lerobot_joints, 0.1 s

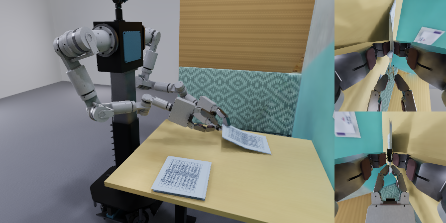R joints 107 -101 -144 -67 120 -46 -12, 617 0 96, 93 14 -34, -34 -1 -94, 23. L joints -77 -108 107 -98 -31 24 -50, 683 77 67, 81 -53 -26, 32 3 95, 16. Torso joints 325. Base. Head 6 52. Camera 821 -1342 672, -34 88 -34, 93 36 0
{"right_j1.pos": 107.0, "right_j2.pos": -100.6, "right_j3.pos": -143.7, "right_j4.pos": -66.5, "right_j5.pos": 120.1, "right_j6.pos": -45.8, "right_j7.pos": -12.2, "right_grip.pos": 22, "left_j1.pos": -77.4, "left_j2.pos": -107.6, "left_j3.pos": 107.2, "left_j4.pos": -98.2, "left_j5.pos": -30.7, "left_j6.pos": 24.5, "left_j7.pos": -50.0, "left_grip.pos": 15, "t1.pos": 324.5, "forward.pos": 0.0, "left.pos": 0.0, "turn_left.pos": 0.0, "pan.pos": 5.8, "tilt.pos": 51.5}

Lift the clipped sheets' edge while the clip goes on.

{"right_j1.pos": 108.2, "right_j2.pos": -100.6, "right_j3.pos": -143.7, "right_j4.pos": -64.6, "right_j5.pos": 120.2, "right_j6.pos": -45.1, "right_j7.pos": -11.1, "right_grip.pos": 22, "left_j1.pos": -77.6, "left_j2.pos": -107.4, "left_j3.pos": 107.0, "left_j4.pos": -98.5, "left_j5.pos": -30.4, "left_j6.pos": 24.8, "left_j7.pos": -50.0, "left_grip.pos": 15, "t1.pos": 324.5, "forward.pos": 0.0, "left.pos": 0.0, "turn_left.pos": 0.0, "pan.pos": 5.9, "tilt.pos": 51.6}
